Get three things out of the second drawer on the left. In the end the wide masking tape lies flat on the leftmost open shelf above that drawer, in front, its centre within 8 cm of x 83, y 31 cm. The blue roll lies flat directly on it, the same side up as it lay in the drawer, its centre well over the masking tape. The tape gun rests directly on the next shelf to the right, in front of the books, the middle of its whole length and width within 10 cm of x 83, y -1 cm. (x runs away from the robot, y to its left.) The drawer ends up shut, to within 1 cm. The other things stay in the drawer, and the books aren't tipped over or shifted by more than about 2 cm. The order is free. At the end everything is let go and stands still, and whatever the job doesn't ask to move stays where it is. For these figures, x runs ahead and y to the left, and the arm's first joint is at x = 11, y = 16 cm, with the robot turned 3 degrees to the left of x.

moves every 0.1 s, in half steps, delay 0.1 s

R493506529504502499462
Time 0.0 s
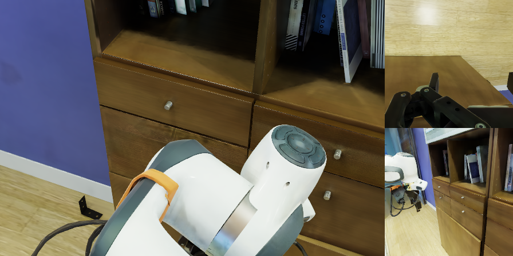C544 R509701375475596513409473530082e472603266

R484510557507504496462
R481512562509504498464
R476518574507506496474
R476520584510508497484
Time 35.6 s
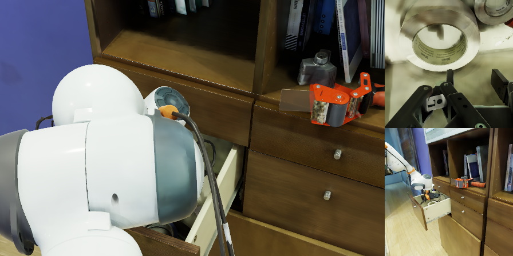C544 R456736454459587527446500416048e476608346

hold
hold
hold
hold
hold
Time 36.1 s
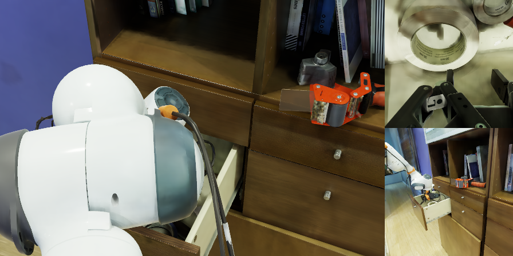C544 R456736454458587526446499416048e476608346

R504522499
R507546499
R506566501
R504576502
R505572506
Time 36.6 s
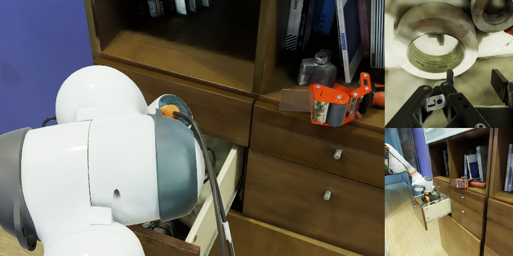C544 R456741452457586525446498416048e476610348

R505562509
R505546506503502495500
R505534503505504496500
R505520503503504495500
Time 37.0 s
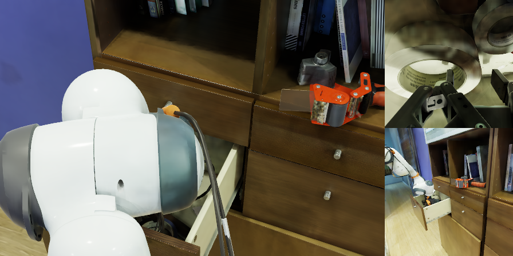C544 R456750452456586525447497415048e476614353

R507514502503502495500
R508508504503502495500
R508506504503502495500
R508506504503502495460
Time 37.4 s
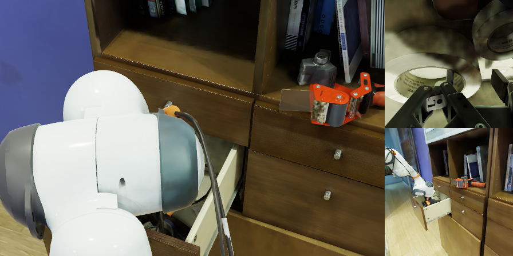C544 R456751452455586525447497415048e476614354

R508506504503502495460
R508506504502504493460
R508506504502504493463
R504506502501502494473
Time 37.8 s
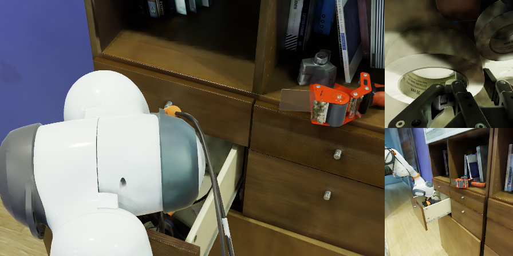C544 R456751452456586526446498416025e476614354

R502506499500502497476
R503506497500502497476
R502506496499502498477
R502496493
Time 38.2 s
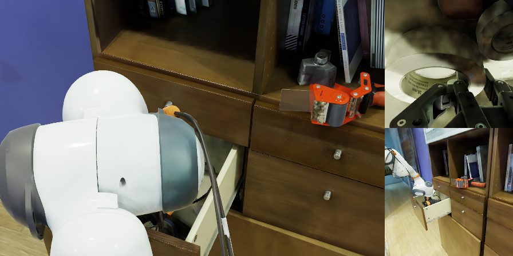C544 R456751453457586527446500416023e476615354

R501486492
R501474489
R503460487
R501446486
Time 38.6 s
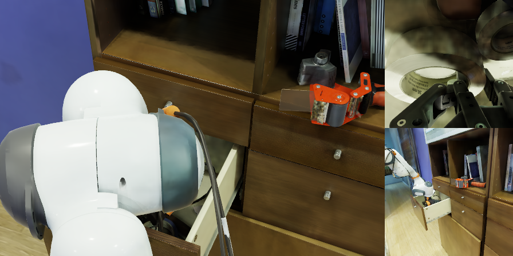C544 R456751453458586527445500416023e476615354

R502430483
R503416479500502500490
R504408476500506500490
R507400471498508501490
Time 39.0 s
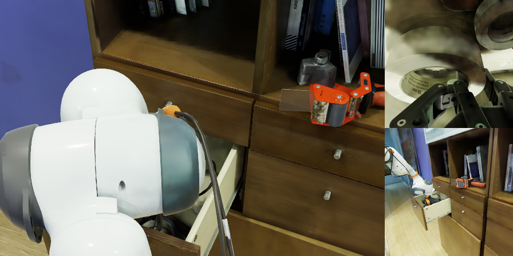C544 R457747453459587528445500417023e476613352

R509396470498512501490
R511384466498516501490
R514376463498518501490
R509400464498514501490
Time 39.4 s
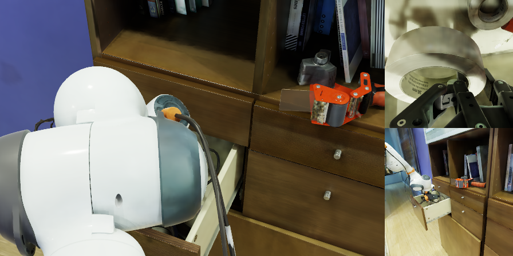C544 R458736452461587530439500420023e477607344

R505430468498508501490
R502460470
R503478475
R502482480
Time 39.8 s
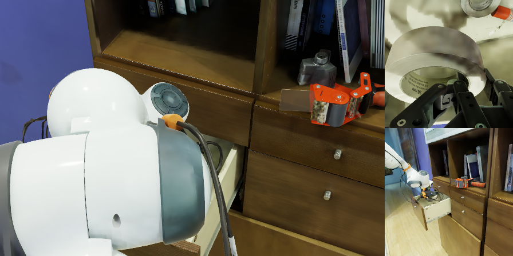C544 R459726451462586533435501424023e477603336

R502480483
R499478486
R497482490
R495488491
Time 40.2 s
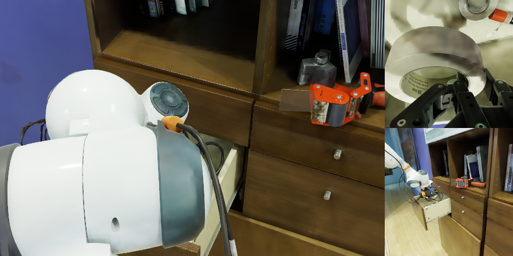C544 R460725449463587533434501425023e477602334

R498496494
hold
hold
R500504503
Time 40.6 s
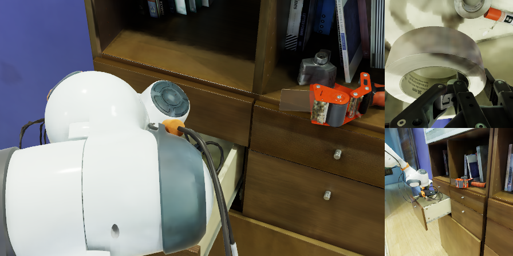C544 R459723448462587532435500424023e478601333

R500502503
R501502504
R501502504
R501502504
R501502504
R501502504
R501502504
R506472501500506500490
R510442497500514500490
R515400490501524502490
R517368483503530500490
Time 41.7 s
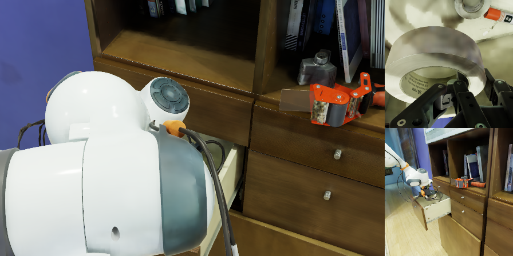C544 R460722448463587532433499426023e478601332

R518356475504534502490
R516358466503534503490
R519364466501534504490
R526370471500534503490
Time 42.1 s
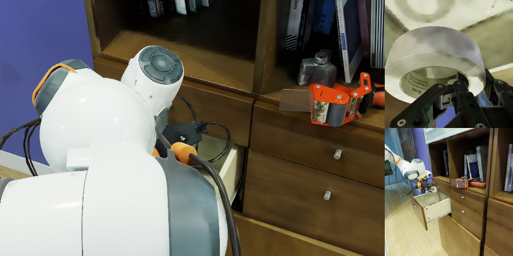C544 R463700449470587539421501439023e480596318

R537372485500534503490
R540372498498536501490
R545378520498534501490
R547382539500532500490
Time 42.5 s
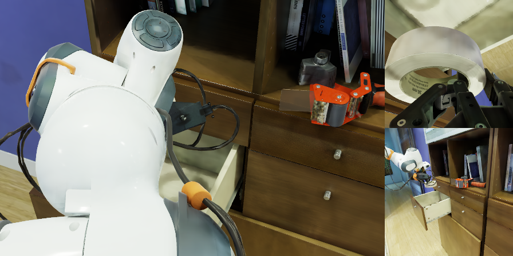C544 R469681447477587544411500454023e482595306

R548406556501528502490
R548428564498526501490
R546448571498522501490
R546470584498520501490
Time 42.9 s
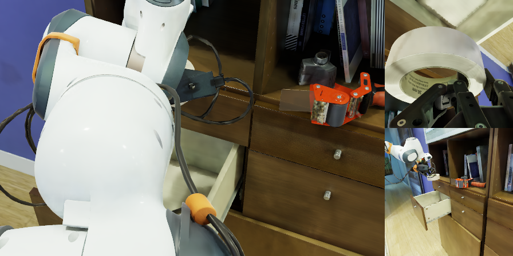C544 R478666453484586548405500468023e482595305

R546484594498518501490
R547494598497518500490
R548504600497516500490
R548512603498516501490
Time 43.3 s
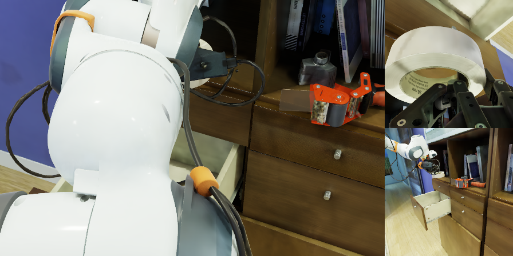C544 R486663463489586549403500477023e482596314

R544516598498514501490
R531512576498508501490
R523516566500506500490
R518516557500506500490
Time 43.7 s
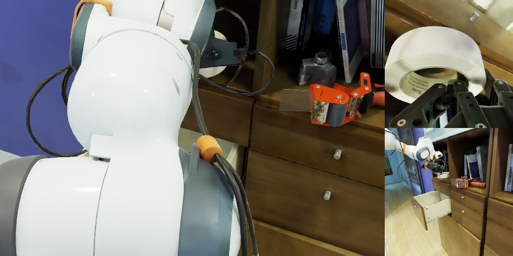C544 R493666474492587549401500484023e483598325

R516518551
R515516547501506502490
R511512542
R506512536
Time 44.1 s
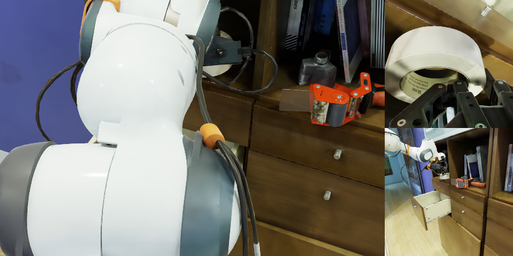C544 R496669478493587548401500486023e484600330

R501512530
R500514526
R499514524
R499514524
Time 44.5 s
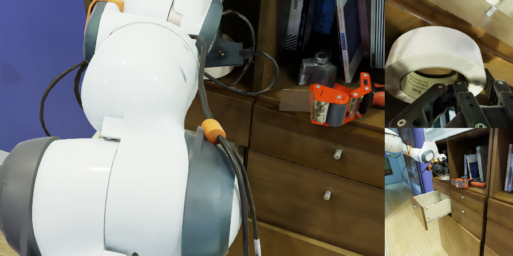C544 R497672480493588547401499487023e484601333

R499512524
R498508523
R497504521
R495502519
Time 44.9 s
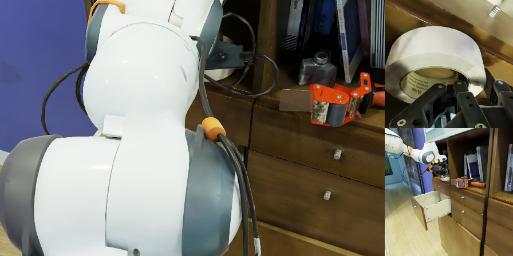C544 R497674481494588547401500487023e484601334

R495502519
R496502517
R493502514
R492500509
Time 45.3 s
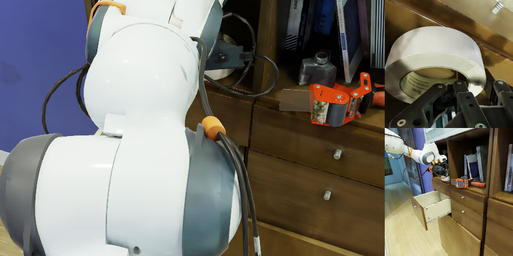C544 R498674482494587549401500488023e484602334

R494500505
hold
hold
hold
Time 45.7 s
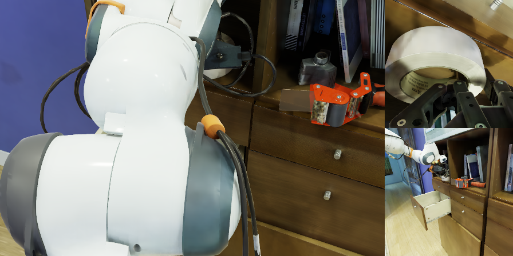C544 R497674483493587550401499488023e484602335

hold
R500500497500500500519
R500500497499500498519
R500500497499500498519
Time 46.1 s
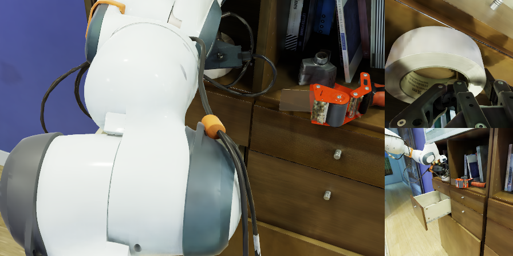C544 R497674483493587550401499488023e484602335

R500500497499500498512
R503478485
R504454471
R501432445495500497500
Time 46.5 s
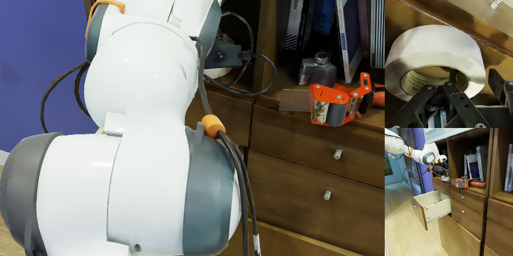C544 R497674483493586550401499488042e484602335

R498416416489498496500
R488438394478498492500
R478464381471498490500
R472492384467500488500
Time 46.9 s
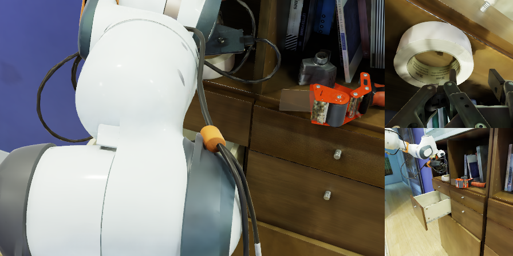C544 R496663476494589546401501485042e484599328

R466526389463500486500
R463548395463500486500
R467558403463500486500
R470568413464500488489
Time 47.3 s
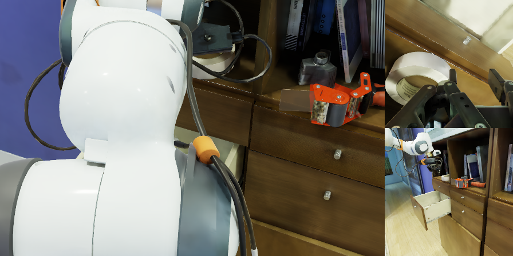C544 R490665463498595531402504481042e483598323

R472572419466500487489
R475578425466500487491
R483562441473502489500
R482566447473502489500
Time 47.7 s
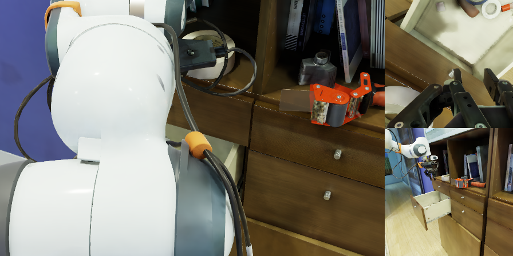C544 R485675453502599515403505477030e482598324

R481570448473502489500
R478578445470500486500
R482564453476500486500
R479564452476500486500
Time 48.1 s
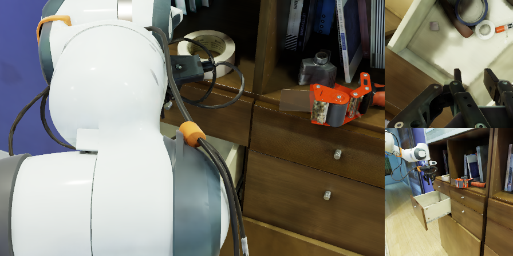C544 R481686448505600502403505474030e481599328

R477566447475500485500
R475570441472500482500
R481558448476500483500
R482560450475500485500
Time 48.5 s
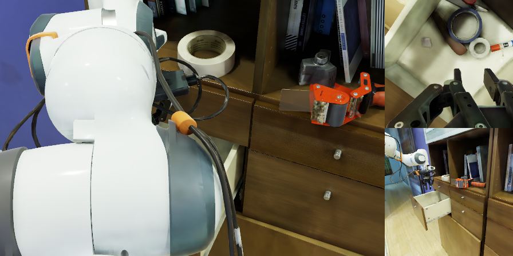C544 R477696442510599491405507471030e479601332

R482562447473500483500
R482570443470500483500
R486556455476502483500
R490560456474502488500
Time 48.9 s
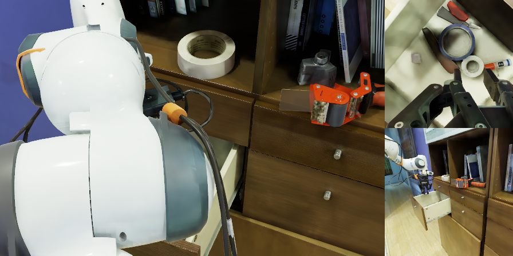C544 R472706436514597479406507467030e478603337

R497564458470504488500
R499572457467506488500
R499556470474506490500
R501560476475506492500
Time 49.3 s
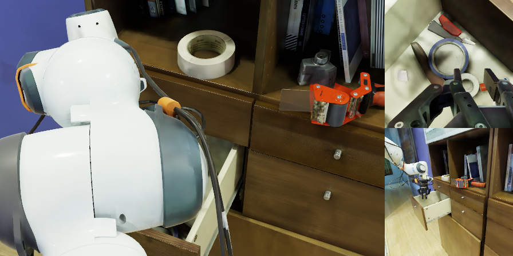C544 R471717430516593466406504466030e477607344

R503556479475508492500
R505552481475508495500
R503542485478508495500
R504536489483508496500
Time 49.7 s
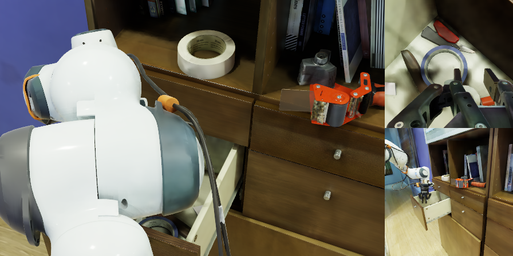C544 R471726427517589457406502466030e476612351

R505528491487508497500
R506520492490508498500
R506514492492508496500
R506510492493506495500
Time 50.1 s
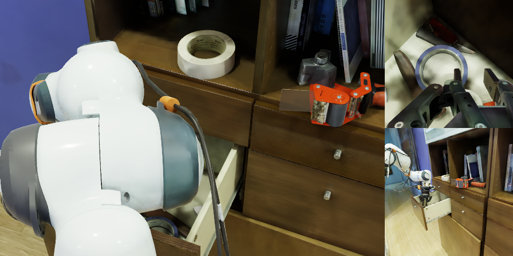C544 R471733427516586452405499468030e476616356

R505508491493506495500
R505510491493506495500
R505510491493506495500
R506506492493506495500
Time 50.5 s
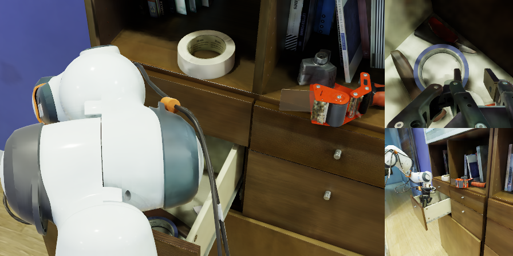C544 R471736427515585450405499468030e476618358

R506502492495506497500
R506496492496506495500
R506492492496506495500
R506490492496506495500
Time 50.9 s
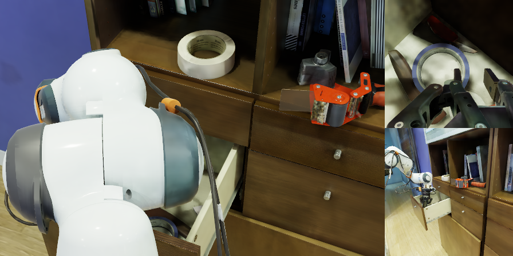C544 R471738426515585449405498469030e476619359

R506490492496506495500
R505492493496504495500
R502494493
R499498496
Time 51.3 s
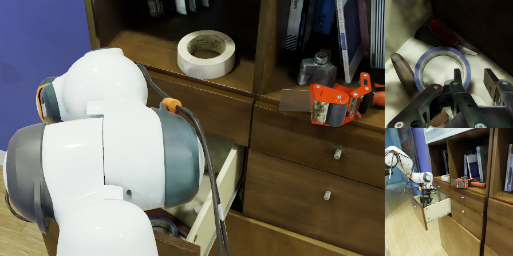C544 R472737426515584448405498470030e476619359

hold
hold
hold
hold
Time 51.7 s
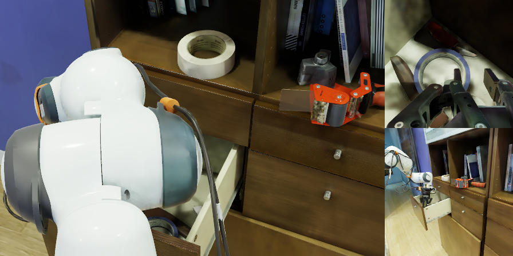C544 R471736425516584447404499471030e476619359

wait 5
R503524497
R505546493
R506566492
R506578492
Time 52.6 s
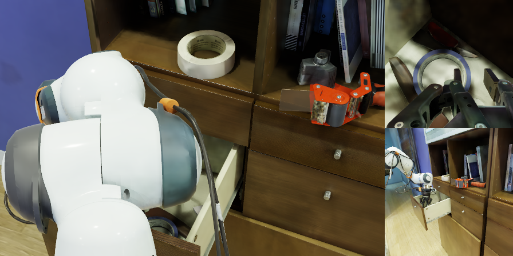C544 R472739425516583446404499471030e476620360

R506574492
R505564491
R502546490
R502534490507500499500
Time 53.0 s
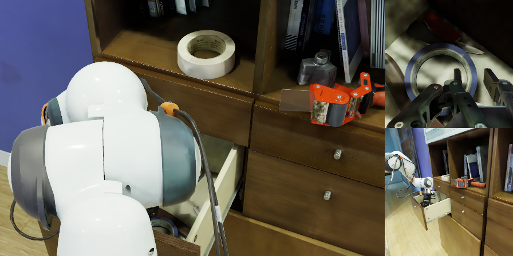C544 R472748423515582445404499471030e476624363

R502522490507500499500
R502514490507500499500
R502508493507498499500
R503506495506498501500
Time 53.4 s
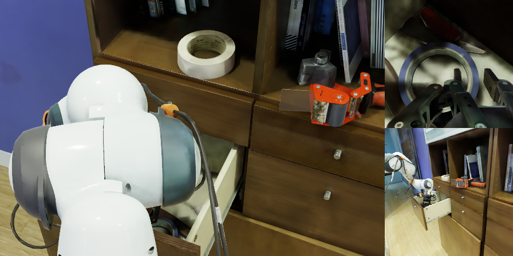C544 R472752422515582445404499471030e476624364

R505504496506498501469
R505504496506498501469
R505504496506498501471
R503502495504498499481
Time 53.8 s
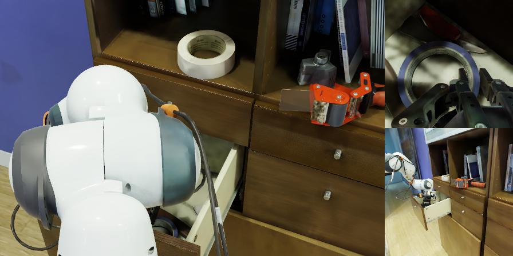C544 R472753422515583446404499471016e476624364

R503500495504498499486
R503500495502498499486
R503490495502500499486
R503480495
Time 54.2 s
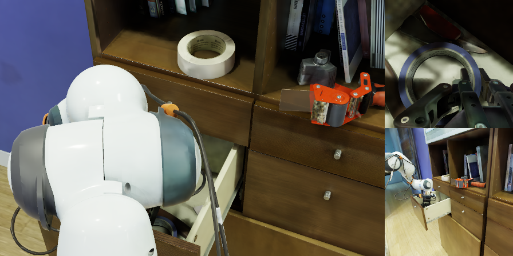C544 R472753422515584447404499471013e476623363

R502468496
R502456496
R502438496500498500490
R503422495499494498490
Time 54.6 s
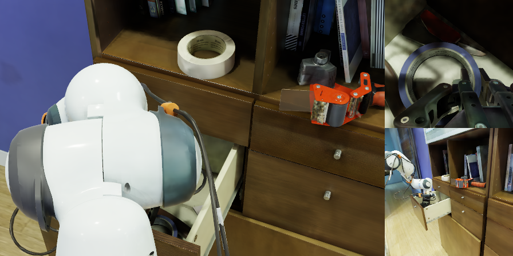C544 R472751421515584448404499471013e476622362

R509402498496484498490
R513388500494474499490
R515380506494466499490
R517376512496460501490
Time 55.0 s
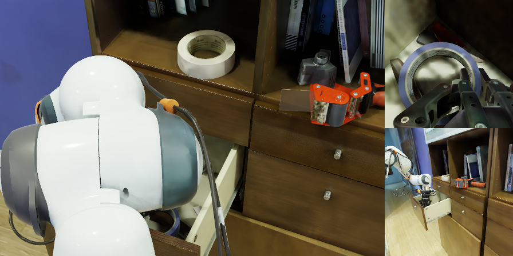C544 R475739422520585451407501464013e476616356

R510408510496470501490
R504440505494482499490
R500468500493492501490
R499486498492494499490
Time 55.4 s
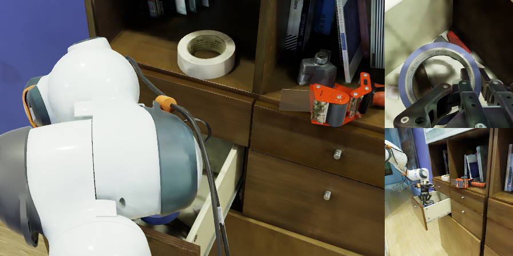C544 R476727424526585455412501452013e476611350

R499490498493496501490
R499490498493496501490
R497492503
R498492507
